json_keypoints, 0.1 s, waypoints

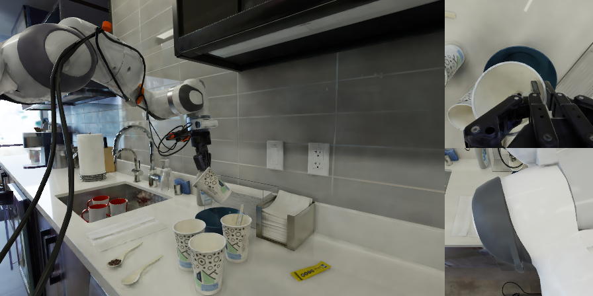R 684 153 195, -1 -14 -99, 87 48 -8, 8. Camera 127 -442 390, 73 67 -11, 67 -74 -2
{"arm": {"points": [685.2, 169.3, 313.4, 671.5, 145.8, 195.7, 696.4, 159.4, 193.5]}}

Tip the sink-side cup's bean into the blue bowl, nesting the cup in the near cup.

{"arm": {"points": [683.2, 171.6, 300.9, 689.8, 119.7, 191.9, 714.4, 133.0, 190.7]}}
